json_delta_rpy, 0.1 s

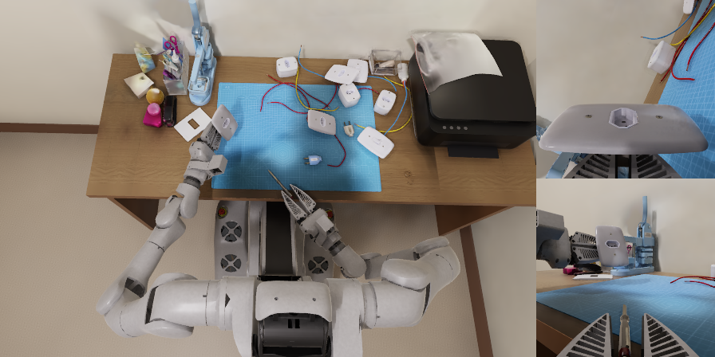R 382 -35 19, 78 63 0, 63 -78 0, 29. L 613 214 94, 96 -28 -8, -20 -42 -88, 12. Camera -15 55 1252, 34 -1 -94, 1 -100 2

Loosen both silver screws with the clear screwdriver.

{"right": {"position": {"x": 0.0, "y": 0.4, "z": -0.1}, "grip": 0.25}, "left": {"position": {"x": -0.1, "y": -0.3, "z": 0.2}, "grip": 0.00}}
